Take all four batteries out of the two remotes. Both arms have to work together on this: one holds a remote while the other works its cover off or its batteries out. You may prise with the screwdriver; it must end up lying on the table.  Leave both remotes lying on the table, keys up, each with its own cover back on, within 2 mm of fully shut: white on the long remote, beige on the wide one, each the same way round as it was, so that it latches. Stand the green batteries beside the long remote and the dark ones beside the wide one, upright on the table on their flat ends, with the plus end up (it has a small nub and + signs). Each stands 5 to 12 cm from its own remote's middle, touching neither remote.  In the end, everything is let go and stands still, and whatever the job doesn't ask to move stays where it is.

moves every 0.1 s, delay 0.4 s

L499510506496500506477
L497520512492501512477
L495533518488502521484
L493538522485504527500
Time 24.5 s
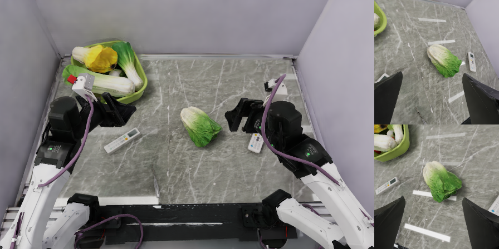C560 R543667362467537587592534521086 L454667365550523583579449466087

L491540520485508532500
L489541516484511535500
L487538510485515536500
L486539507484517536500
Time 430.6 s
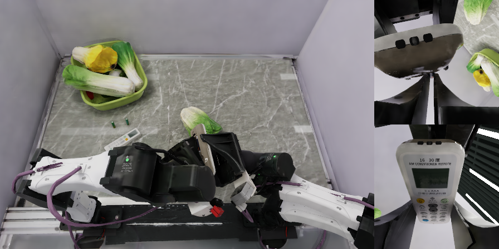C560 R507639318414452483547413512049 L507641321548562562434572479009

R501501502 L475483502
R501501502 L476483501
R501501502 L476483501
L476483501
R501501502 L476483503
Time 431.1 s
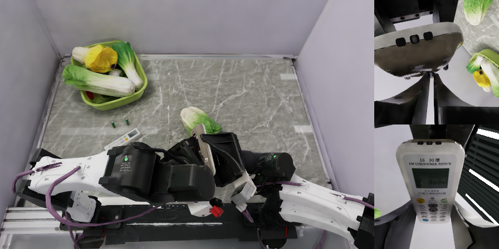C560 R507639317414451483547413512049 L507641321548562562434572479009

R501501502 L478485503501498498500
R500503503 L486490503501498498500
R498505504 L496496502
R497506504 L504502501
R497506503 L507503500
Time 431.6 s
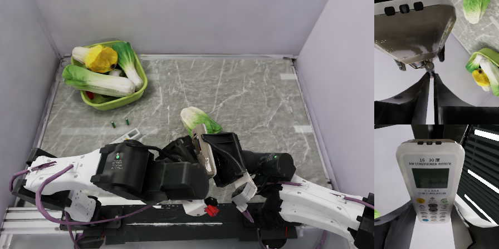C560 R508638317415450482549414511049 L502638321549562561435573478009

R497506503 L507503500
R497506503 L507503500
R497506503 L506503500
R498505503 L504501500
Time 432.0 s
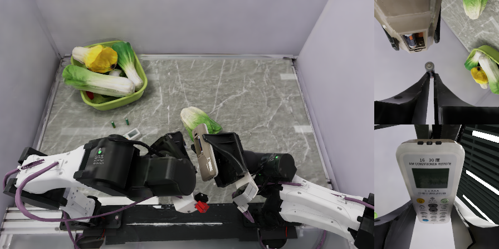C560 R508637317416449482549414511049 L499636321549561562436574478009

R498504502 L503500500
R499503502 L502499500
R499502501
R500502502
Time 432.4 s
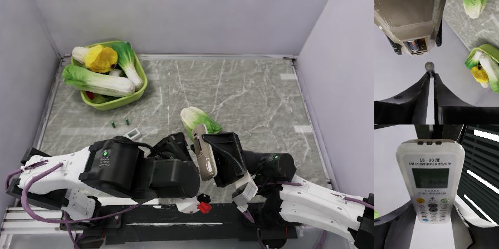C560 R508638317415450482548413511049 L500637321548562562435573478009

hold
hold
hold
hold
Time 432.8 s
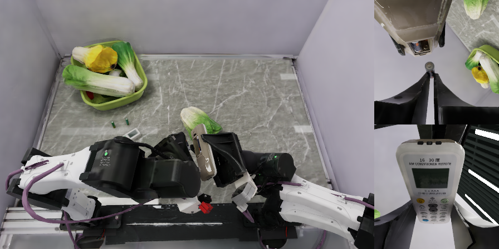C560 R508638317415451483548413512049 L500637321549561562436573478009

L491497509
L483492517
L476491536498495497500
L470491553496491493500
L472496559493484485500
L481501555491480479500
L491505549491478474500
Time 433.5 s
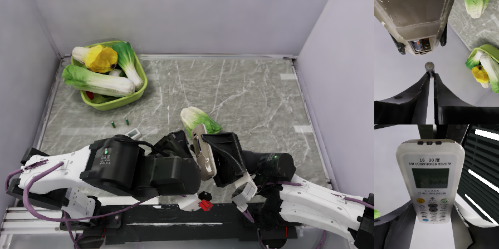C560 R508638317415451483548413512049 L499636325547561564436574477009

L497507548491476471500
L493507550492474467500
L488505551493473465500
L483504552495472463500
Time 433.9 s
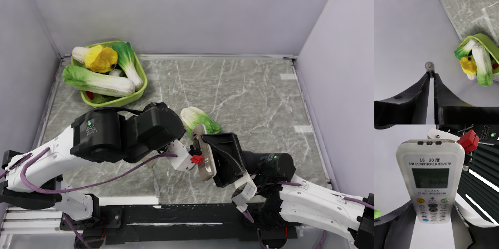C560 R508639317415451483548413512049 L488635345539558572455580460009

R499500497 L481503553496472462500
R499499497 L476501551499473461500
R499500498 L472500551501473461500
R499500498 L479506552502475460500
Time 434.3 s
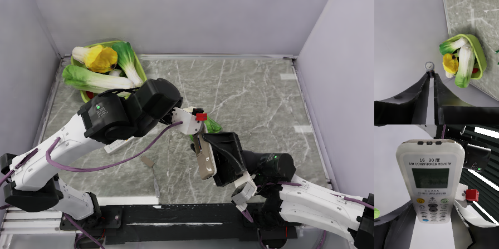C560 R508639318415450484548413512049 L483639360531554578485584448009

R500500498 L487508552504478458500
R500499498 L522518542503488462500
L552529534502498467500
L576538522500506472500
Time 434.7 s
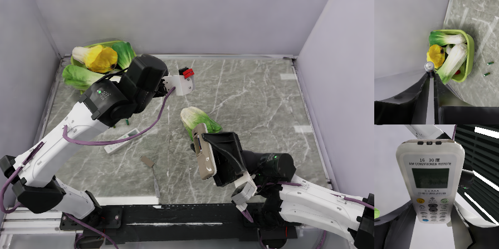C560 R508639318415450484548413512049 L470643379517547587533580450009

L585544514498510475500
L584543504498511476500
L581539500498511476500
L578540494498510477500
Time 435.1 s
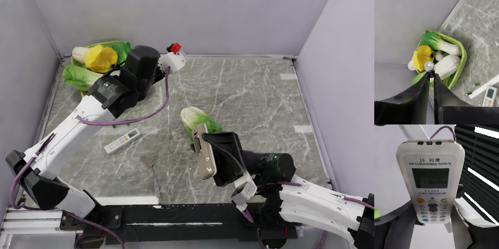C560 R508639318415450484548413512049 L473650390516541590558570458009

L577541490497510477500
L575545483496511478500
L573546478495511478500
L569546473494511478500
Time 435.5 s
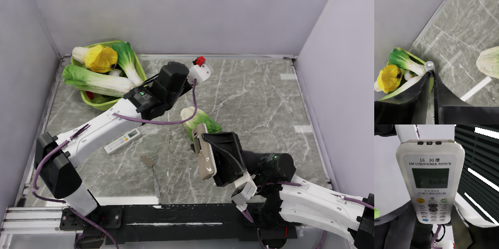C560 R508639318415450484548413512049 L496667392530542586564558450009

L567545469493511478500
L563546464493511478500
L560547460492511479500
L555547455491511479500
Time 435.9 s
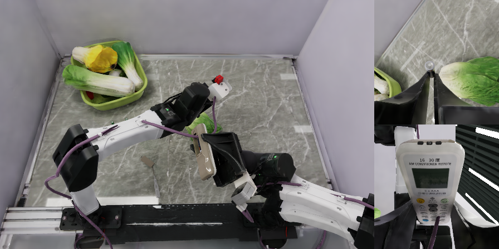C560 R508639318414451484548413512049 L516685387543541580567546441009

L552546451490511479500
L545544450490511480500
L540541451490511480500
L531539461492509483500
